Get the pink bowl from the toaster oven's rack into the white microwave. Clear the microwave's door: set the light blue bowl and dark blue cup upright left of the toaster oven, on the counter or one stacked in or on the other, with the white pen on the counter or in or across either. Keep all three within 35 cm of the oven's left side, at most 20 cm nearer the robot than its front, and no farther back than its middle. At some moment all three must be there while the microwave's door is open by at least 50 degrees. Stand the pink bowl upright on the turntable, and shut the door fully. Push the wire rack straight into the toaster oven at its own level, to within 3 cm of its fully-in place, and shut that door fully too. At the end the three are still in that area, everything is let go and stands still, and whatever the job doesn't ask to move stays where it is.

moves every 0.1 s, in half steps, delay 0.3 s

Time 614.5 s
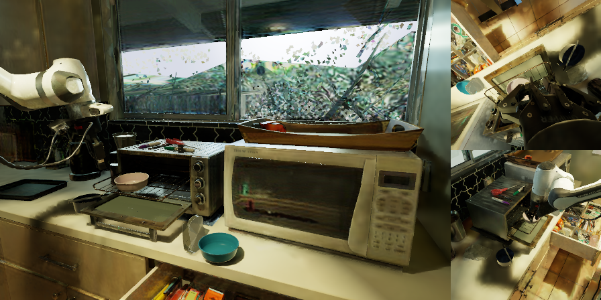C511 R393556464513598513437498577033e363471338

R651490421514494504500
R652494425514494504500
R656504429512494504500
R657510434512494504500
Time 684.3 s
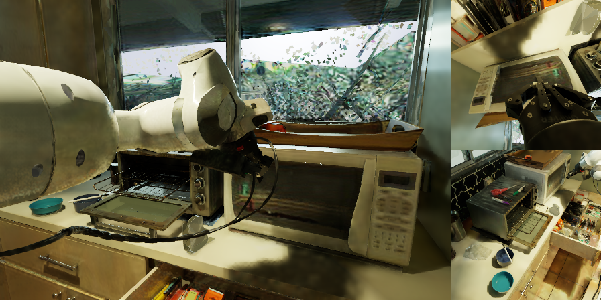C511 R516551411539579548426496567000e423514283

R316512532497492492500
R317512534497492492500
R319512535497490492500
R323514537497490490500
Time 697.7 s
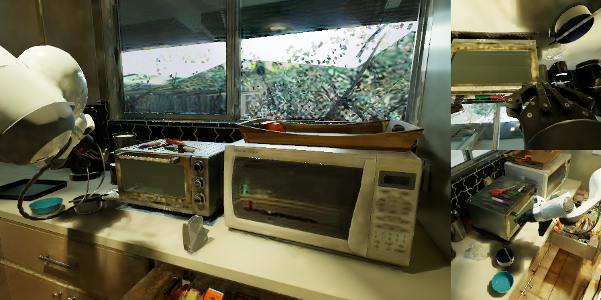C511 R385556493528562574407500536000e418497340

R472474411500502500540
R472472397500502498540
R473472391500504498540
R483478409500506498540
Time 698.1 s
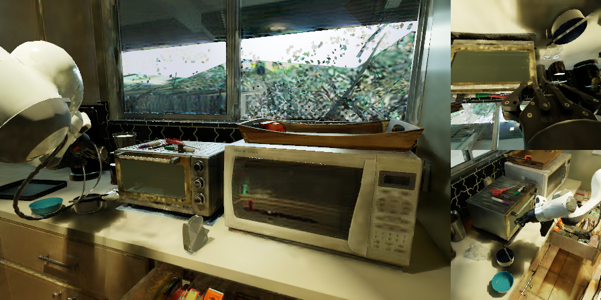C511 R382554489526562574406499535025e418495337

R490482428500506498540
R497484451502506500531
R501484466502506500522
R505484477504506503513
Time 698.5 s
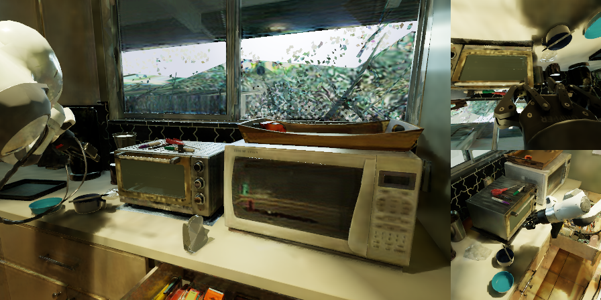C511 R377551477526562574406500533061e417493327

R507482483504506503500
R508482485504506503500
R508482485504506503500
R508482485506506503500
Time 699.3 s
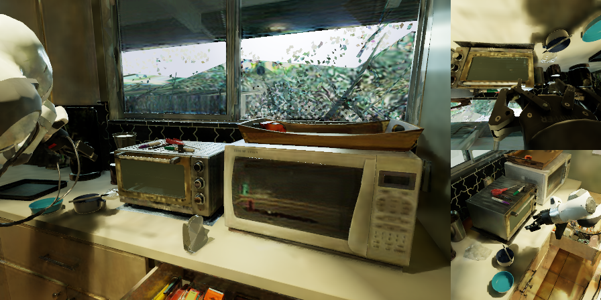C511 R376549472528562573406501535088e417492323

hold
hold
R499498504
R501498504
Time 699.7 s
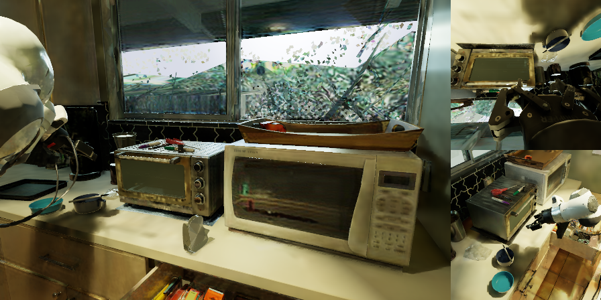C511 R377549471528562573407499536088e418494322

R501498504
R499498504
hold
hold
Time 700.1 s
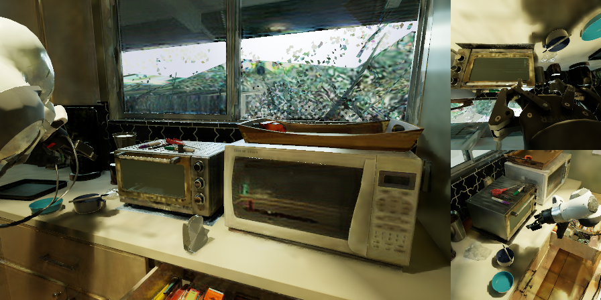C511 R377549471528562573407499536088e419494322

hold
hold
hold
hold
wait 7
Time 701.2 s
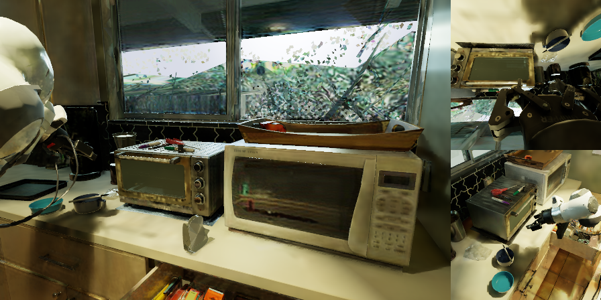C511 R377549471528562573407500536088e418494322

hold
hold
hold
hold
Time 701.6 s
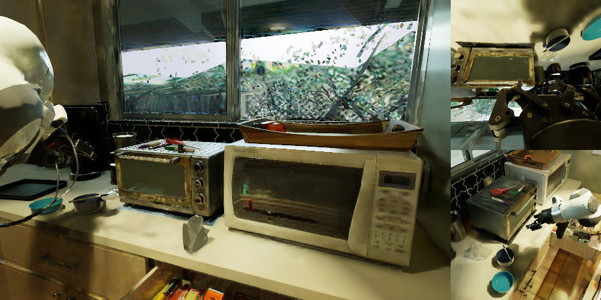C511 R377548471528562573407500536088e418493322

hold
hold
hold
hold
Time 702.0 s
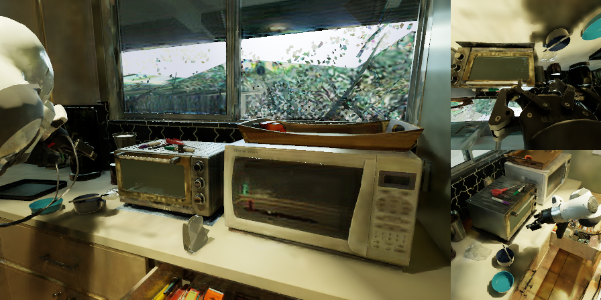C511 R377548471528562573407500536088e418493322

hold
hold
hold
hold
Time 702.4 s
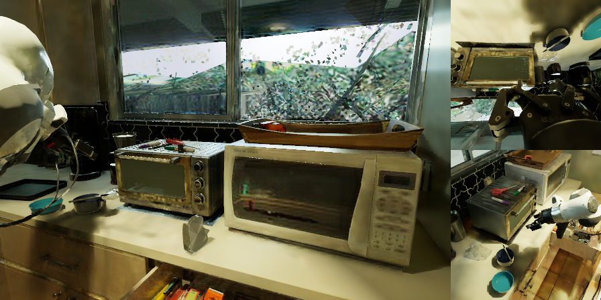C511 R377548471528562573407500536088e418493322

done
